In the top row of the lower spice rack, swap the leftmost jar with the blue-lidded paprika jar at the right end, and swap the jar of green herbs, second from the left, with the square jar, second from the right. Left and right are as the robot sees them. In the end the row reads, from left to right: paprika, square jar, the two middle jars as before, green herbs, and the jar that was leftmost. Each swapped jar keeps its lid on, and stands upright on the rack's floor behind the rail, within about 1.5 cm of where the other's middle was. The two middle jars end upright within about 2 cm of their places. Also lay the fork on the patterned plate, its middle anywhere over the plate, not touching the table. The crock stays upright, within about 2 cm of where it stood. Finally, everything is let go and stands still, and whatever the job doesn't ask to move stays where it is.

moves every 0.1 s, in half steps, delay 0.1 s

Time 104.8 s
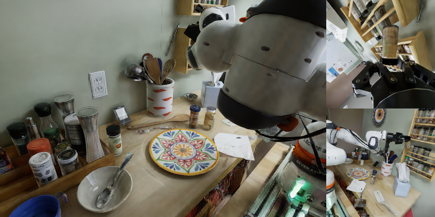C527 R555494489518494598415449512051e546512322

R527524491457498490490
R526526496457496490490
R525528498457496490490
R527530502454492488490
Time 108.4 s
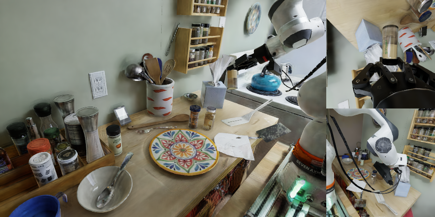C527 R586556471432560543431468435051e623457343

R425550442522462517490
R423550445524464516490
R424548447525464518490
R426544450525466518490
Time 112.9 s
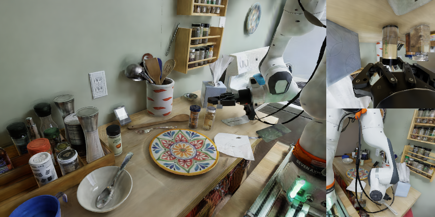C527 R564591455406527522476493403051e610465391

hold
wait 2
R503498501500500500518
R503498501500500500518
R503498501500500500518
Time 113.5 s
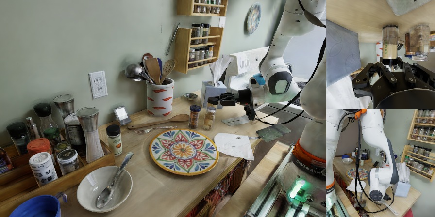C527 R564591455406527522476493403057e610465391

R503498501500500500512
hold
hold
hold
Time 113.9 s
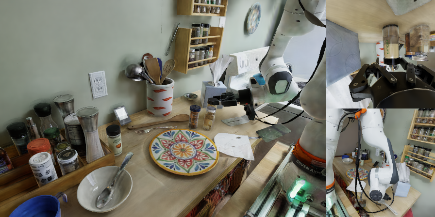C527 R564591455406527522475494403069e611465390

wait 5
R514486498
R524470495
R536452494495502498500
R545438493491504495500
R547428498485508489500
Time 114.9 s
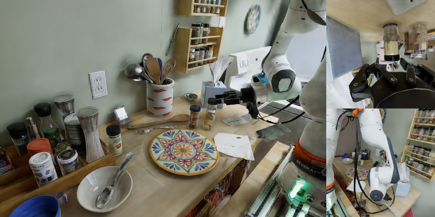C527 R568588455407528521475492403069e613464387

R543420506481510486500
R538414515479514485500
R535412522479514485500
R531404535476518484500
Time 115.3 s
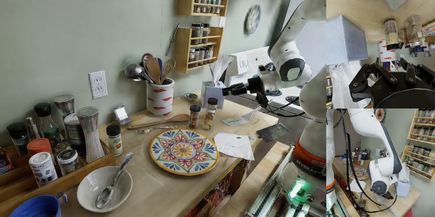C527 R575579458410538523469485406069e619459372

R530398546475522480500
R522390560474524478500
R514384572475524476500
R501384577475526476500
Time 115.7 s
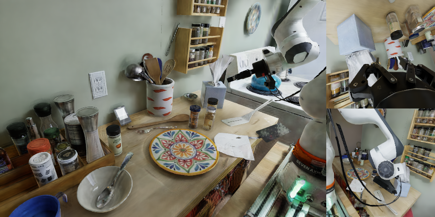C527 R581564465418550527457477413069e623456356

R492388581474528474500
R479396580476530473500
R468400580479530474500
R456406576481530475500
